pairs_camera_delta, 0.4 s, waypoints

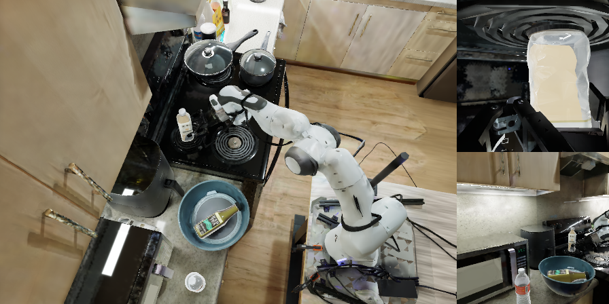R -195 -103 1420, -87 43 22, 31 84 -44, 58. Camera 1290, -1 -45 -89

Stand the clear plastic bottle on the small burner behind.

position x=+0 y=+3 z=+0 rotation rx=-0.1 ry=+0.2 rz=-0.3 grip=-34
